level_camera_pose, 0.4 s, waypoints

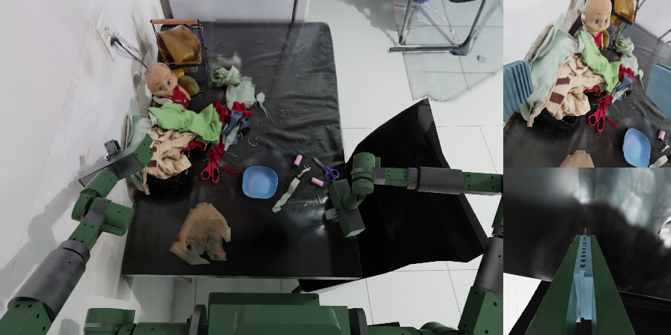R 273 1050 310, 0 100 1, -23 -1 97, 0. L -312 756 418, 1 61 79, 89 -36 27, 86. Camera 1105, 0 90 43, 100 0 0
R568763328500600501477499597000 L422689354501561579589464527086

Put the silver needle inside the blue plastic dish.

R537763344500600501476499597000 L422689354501561579589463526086
